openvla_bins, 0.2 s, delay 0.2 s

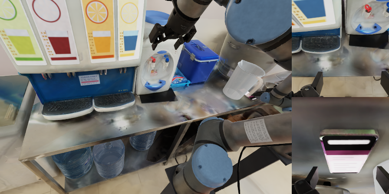R 945 -29 1248, -36 4 93, -91 19 -36, 87. L 69 -184 530, -27 30 92, 94 -13 32, 87. Camera 765, 12 -71 -69

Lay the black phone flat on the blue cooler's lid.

126 130 136 128 128 128 254 128 128 128 128 128 128 255
